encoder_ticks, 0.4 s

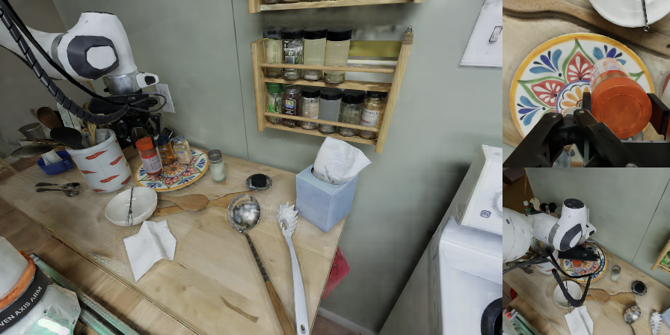R joints -12 -10 24 -144 7 134 -26, 434 97 159, -2 1 -100, -53 85 2, 56. Camera 32 -528 525, 68 43 -59, 48 -87 -8
1915,1931,2322,407,2128,3577,1753,56

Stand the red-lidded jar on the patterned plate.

1905,1989,2326,400,2090,3655,1776,16
